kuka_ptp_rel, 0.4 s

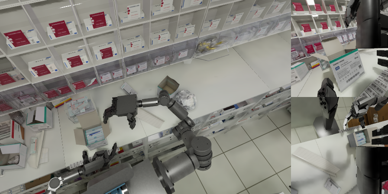R joints 154 -76 56 71 -93 52 -37, 401 -161 272, -16 0 -99, -93 -35 15, 141, tips -102 -8 162, -196 -158 134, -175 -183 134, -51 -80 42, -35 -101 41. L joints -107 -64 -46 94 -97 -49 -10, 382 91 102, 100 -4 -4, -2 -93 35, 163, tips -105 8 160, -201 183 117, -178 207 118, -46 83 41, -29 104 40. Camera -79 -64 1305, 48 -24 -85, -45 -89 0

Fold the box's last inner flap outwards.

R: GRIP(140.1)
L: PTP_REL {A1 -8.76, A2 6.24, A3 1.22, A4 13.58, A5 -0.93, A6 -4.87, A7 -29.32}
L: GRIP(162.2)
